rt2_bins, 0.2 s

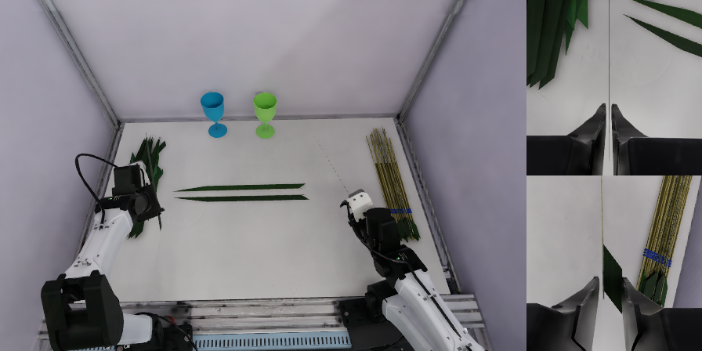R 225 -330 115, 82 -14 -56, 17 -86 47, 21. L 343 285 133, 55 -2 -83, 17 -98 14, 2. Camera -132 26 985, 54 -7 -84, -14 -99 -1

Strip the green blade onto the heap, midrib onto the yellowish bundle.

0 130 93 129 147 127 113 227 135 154 121 120 125 110 255
